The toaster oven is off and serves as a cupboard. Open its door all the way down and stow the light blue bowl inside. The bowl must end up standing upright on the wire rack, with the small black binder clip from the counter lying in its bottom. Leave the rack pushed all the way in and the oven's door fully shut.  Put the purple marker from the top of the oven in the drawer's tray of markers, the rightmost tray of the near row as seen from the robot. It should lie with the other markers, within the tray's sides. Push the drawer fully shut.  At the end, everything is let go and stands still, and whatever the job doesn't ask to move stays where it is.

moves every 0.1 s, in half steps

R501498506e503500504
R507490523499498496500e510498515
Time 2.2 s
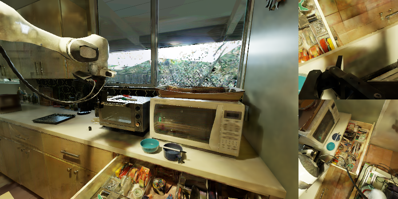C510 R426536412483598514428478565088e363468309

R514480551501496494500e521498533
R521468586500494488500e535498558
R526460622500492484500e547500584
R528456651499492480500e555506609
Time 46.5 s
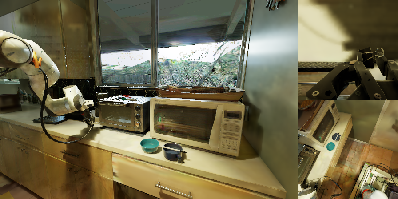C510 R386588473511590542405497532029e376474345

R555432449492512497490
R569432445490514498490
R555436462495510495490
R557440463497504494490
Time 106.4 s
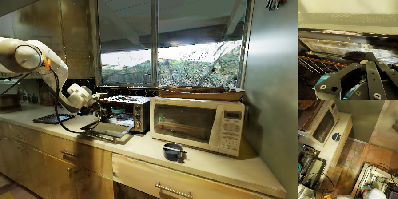C510 R417575486555573541422528555000e379479354

R514488565510496501500
R513488563508496501500
R513488563508496501500
R515488562506496501500
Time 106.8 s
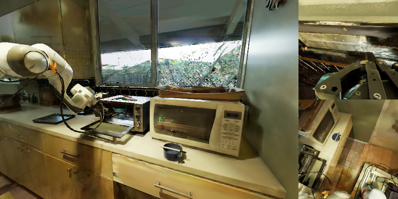C510 R420575492555572542422527556000e381482358

R510488551506496499500
R506488540504496499500
R502488528
R499488520
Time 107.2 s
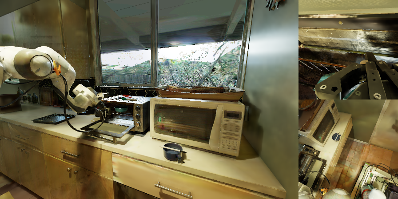C510 R421576496555572543422526557000e382484360

R498486516
R498486514
R494486501
R490488489
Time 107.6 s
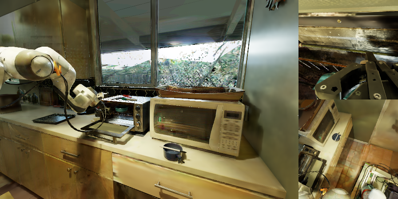C510 R421575497554572544421526556000e382484361

R489488481
R486488474
R485488468
R484488462
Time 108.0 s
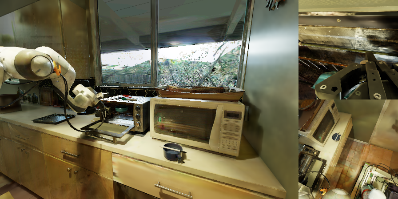C510 R420575497555571544421526555000e382484360

R486490458
R485494454
R487498455
R490502457
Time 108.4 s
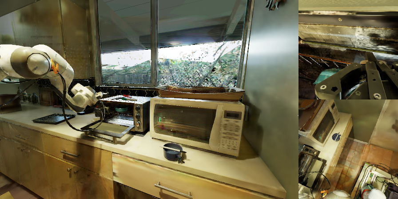C510 R419573495555571545421527555000e381482359

R490504461
R492508463
R492508463
R493510465
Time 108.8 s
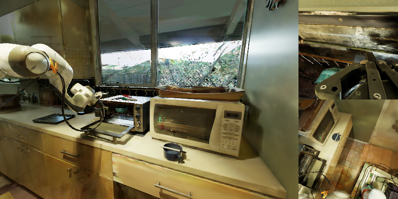C510 R419572495555570545421526555000e380482358

R493510467
R496512470
R497512480
R501508490
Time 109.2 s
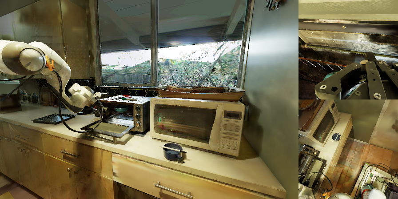C510 R418573490554571545421526555000e379480355

R500504498
R501502504
R499500506
R499500506
R499500506
R499500506
R499500506
R499500506
R499500506
R501500506
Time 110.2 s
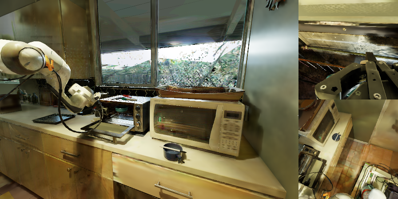C510 R418574490554571545421526555000e379480355

R501500506
R503500506
R503502504
R503504504
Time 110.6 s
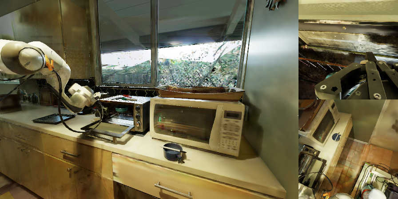C510 R418573490554571545421526555000e379480355

R500504502
R500504502
R500504502
hold
hold
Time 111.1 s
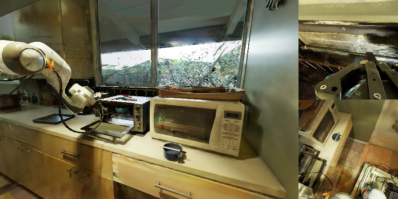C510 R418574491554571545421525555000e380480355

hold
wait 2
R492500471502500498500
R483500442504500497500
R476502417508502497500
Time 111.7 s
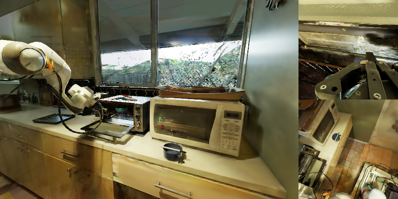C510 R417575489555570546421526555000e379479354

R468498394510502497500
R466492378510504497500
R469490373510504497500
R469488371510504499500
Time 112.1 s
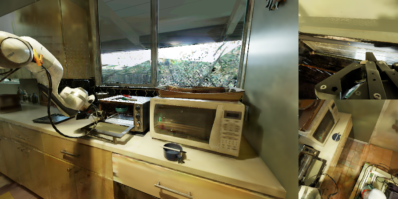C510 R413576478557567548421527556000e375475347

R471490369510504499500
R471490371510504499500
R473490371512504498500
R471490371512504498500
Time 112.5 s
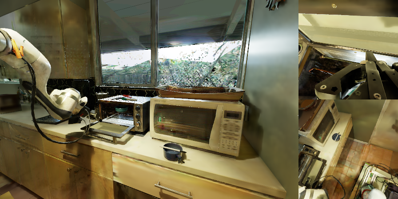C510 R409576464558564550422526557000e369471336

R471490373512504498500
R471494373512504498500
R469498375514504498500
R468502379514504498500
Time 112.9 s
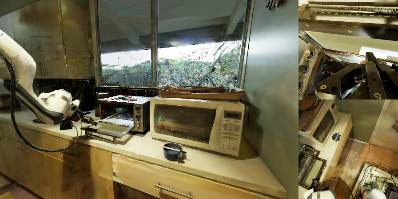C510 R406577449560561552423526558000e363468326

R470522391514504498500
R474540403516504498500
R480552416516504498500
R489566439516504496500
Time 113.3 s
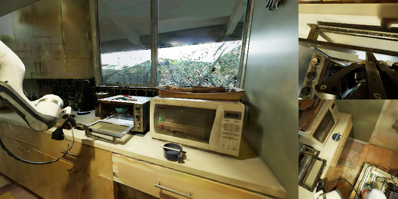C510 R402584438561557556423524560000e359468321

R496572458516504496500
R498578474514504498500
R498564486510504501500
R500542502507504503500
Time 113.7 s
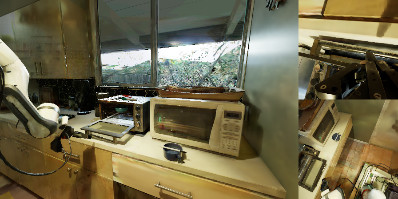C510 R403594434563552558425523561000e362469326

R502520514
R506504527
R509498533
R511500531
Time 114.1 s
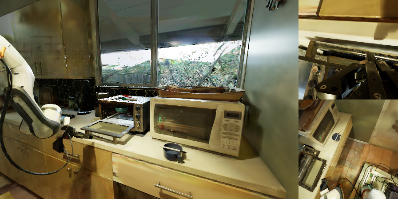C510 R403595438563551558425522562000e364469330

R512504525
R515506520
R514506510
R516504510
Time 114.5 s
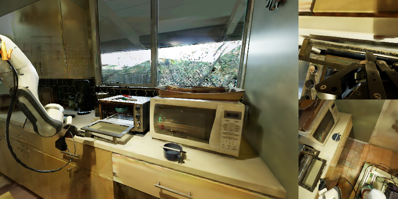C510 R404595441562551559424521562000e365470333

R516504510
R516502512
R516504510
R513504504
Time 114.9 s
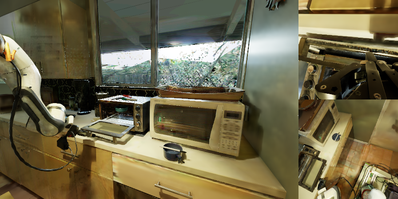C510 R405595444562551559425520563000e366470335

R512504500
R512504496
R511502494
R511502494
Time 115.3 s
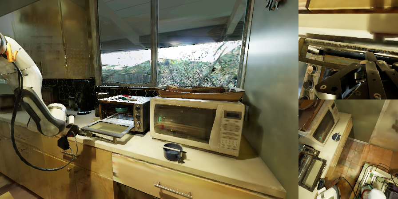C510 R405595444562551559425520563000e367470335

R509502493
R507502495
R503502495
hold
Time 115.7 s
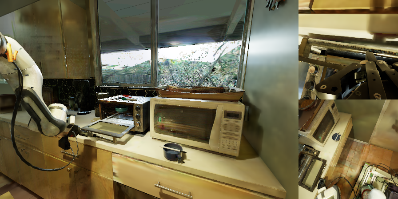C510 R407595444563552558425521563000e367470335

R496500499
R494500499
R496500499
hold
hold
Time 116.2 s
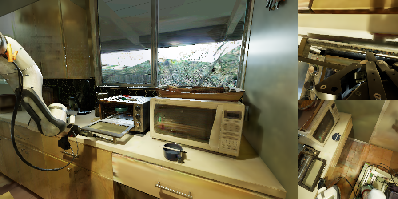C510 R406595444563552558425521563000e367470335

hold
R500486500
R501472504
R501456504
R501442504504500499500
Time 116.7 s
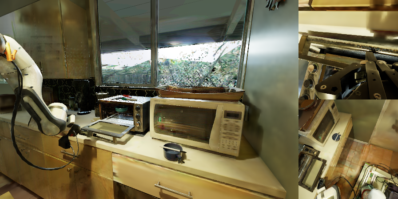C510 R406593444563552558425521562000e367470334

R501430504
R503418508506502499500
R506414511506502499500
R506410515508502497500
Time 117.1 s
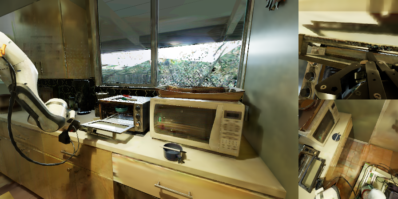C510 R407586445563550559425521562000e364469329

R512412525508502497500
R513414532508502499500
R516422538502502500500
R518428540
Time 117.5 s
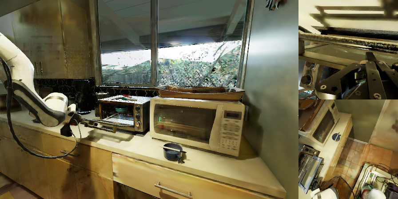C510 R408576450564548560425520563000e362468325

R515430536496502503500
R515432532495502505500
R517428532493500505500
R517424534493500505500
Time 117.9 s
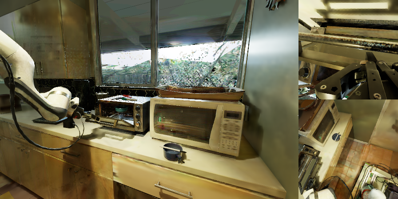C510 R410568455563551558425522563000e362468324

R517424536493500505500
R520424540493500505500
R521428543493500505500
R521432547493500505500
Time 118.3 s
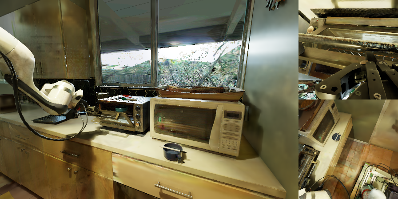C510 R412558460563555556425523562000e363468324

R522438551493500505500
R523446557491500505500
R525456563491500507500
R526464567491500507500
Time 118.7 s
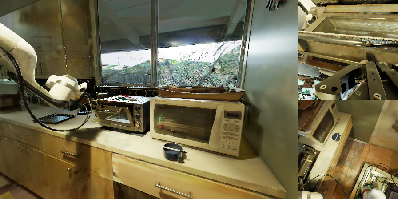C510 R415549467561558554424524560000e364468326

R528472569491502507500
R528478565491502505500
R520488552491502505500
R517494546492502503500
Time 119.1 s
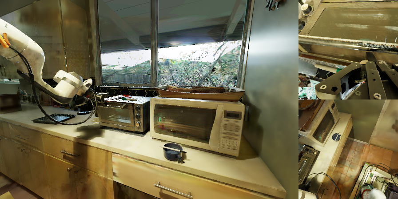C510 R418544474560561552423525559000e367469331

R514496538492504503500
R513498534493504505500
R508502527495504505500
R505504523495504505500
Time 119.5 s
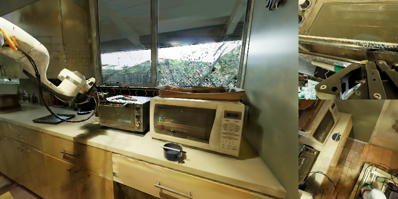C510 R420543479560562552423526558000e369470335

R505504521495504505500
R505504519493504505500
R502506516495504505500
R502504516494504503500
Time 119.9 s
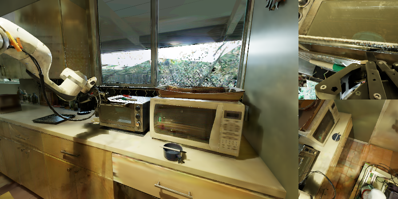C510 R421542481559562551423526558000e370471337

R502502516494504503500
R502504512495504505500
R500502512497504505500
R499502508
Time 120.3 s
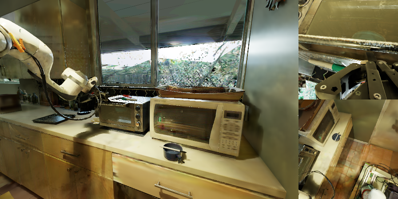C510 R422542482559563550423526558000e371471338

R499502506
R499502504
R499502504
R497502507
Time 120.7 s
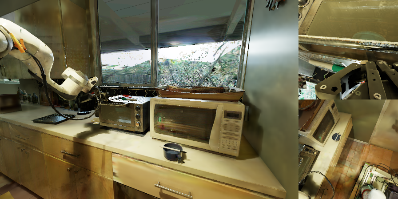C510 R422542482559564549423526559000e371471338

R497502505
hold
hold
hold
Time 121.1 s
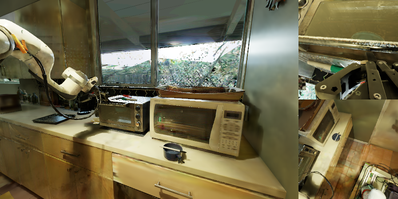C510 R421543483559565548423526559000e371472339

hold
hold
hold
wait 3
R500484498
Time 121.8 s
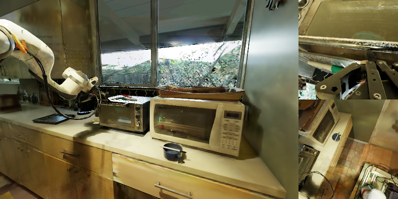C510 R421543483559565548423526559000e371472339

R500470498
R499456496
R499448492
R490446463492500501540
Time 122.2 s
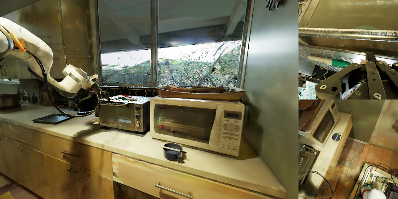C510 R421538484558565548423525558001e370471338

R480448436484500504540
R474448419479500505540
R477458425482500505540
R477466425482500505540
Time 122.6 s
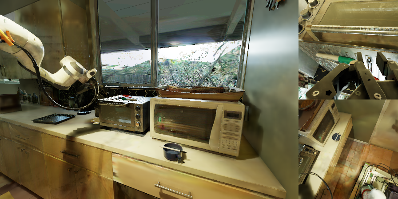C510 R419530476556572542422528556033e367470332

R480478430484500504540
R480482436484500504540
R484484444488502502540
R485486450490502501532
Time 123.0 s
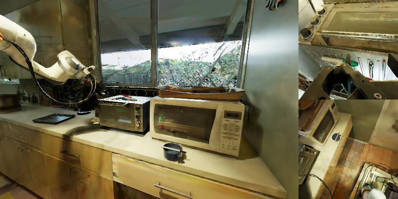C510 R417527470554576537421530554068e364469328

R488490457492502501524
R490492461494500503515
R492492463494500503507
R492490463
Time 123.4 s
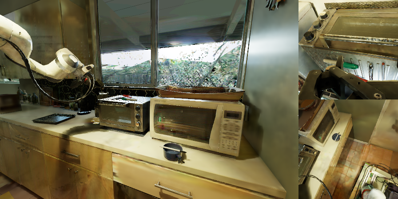C510 R415526466553578534421531552088e363468326

R492490463494502501500
R495492468
R496494474
R499496480
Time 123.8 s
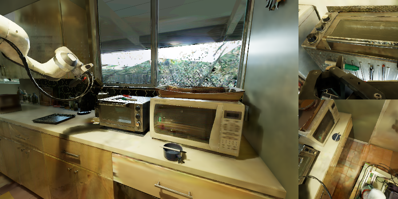C510 R414525464553579532421532552088e362468325

R499498482
R500498484
R500498484
R500498488
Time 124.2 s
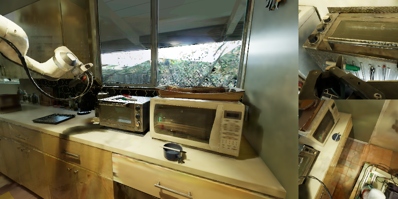C510 R414525463553579532421532552088e362468324

R501500492
hold
hold
hold
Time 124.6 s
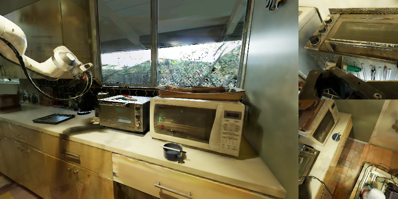C510 R414525462553579531421532552088e362468322

hold
R499500504
R499500504
R501500504
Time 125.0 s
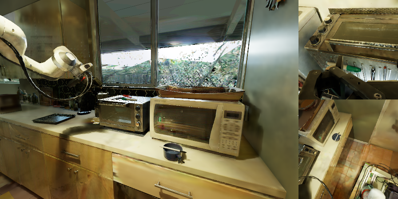C510 R414525462553579531421532552088e362468322

R501500504
R501500504
R501500504
R501500504
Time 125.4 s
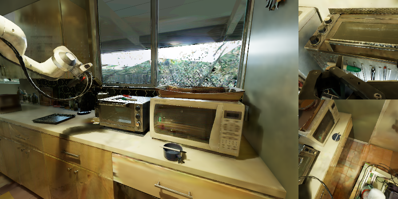C510 R414525462553579531421532552088e362468322

R501500504
R501500504
R501500504
R501500504
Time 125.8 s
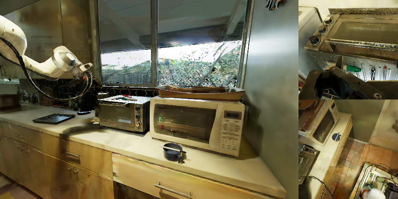C510 R414525462553579531421532552088e362468322

R501500504
done
